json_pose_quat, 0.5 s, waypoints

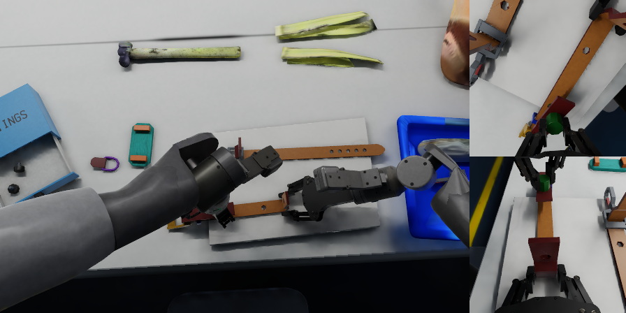R 409 -111 34, -6 86 -51, 100 7 -1, 31. L 400 33 71, -1 1 -100, -83 -56 0, 21. Camera 279 3 850, 28 -2 -96, -6 -100 0
{"right": {"position": [0.409, -0.111, 0.034], "rotation": [0.362, -0.594, -0.636, -0.334], "gripper": 0.031}, "left": {"position": [0.400, 0.033, 0.071], "rotation": [0.003, -0.882, 0.471, 0.007], "gripper": 0.021}}

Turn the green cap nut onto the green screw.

{"left": {"position": [0.402, 0.034, 0.064], "rotation": [0.006, -0.880, 0.475, 0.007], "gripper": 0.008}}
